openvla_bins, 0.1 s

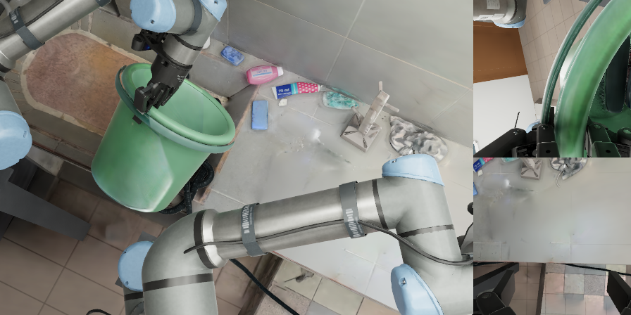R 378 164 938, 4 1 100, 90 43 -4, 87. L -212 -93 1140, -52 70 49, 44 -27 86, 24. Camera 1535, 2 -26 -97

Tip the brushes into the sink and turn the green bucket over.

128 128 128 128 128 128 253 127 127 129 128 127 126 1
